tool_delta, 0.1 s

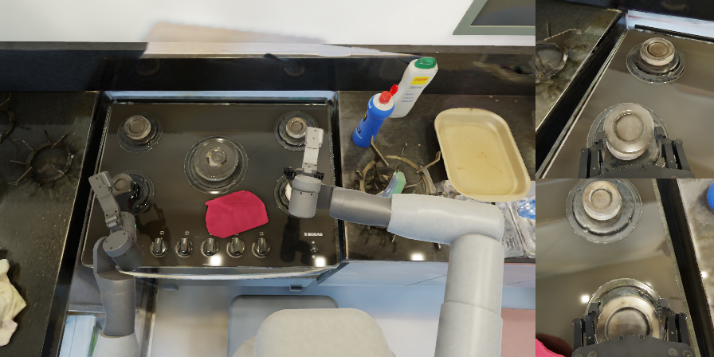R 101 922 386, 9 82 56, 99 0 -15, 70. L -404 920 335, -34 53 78, 91 0 40, 59. Camera 982, 0 93 37, 100 0 0

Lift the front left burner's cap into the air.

R520505459508502489459 L510508486492500505459
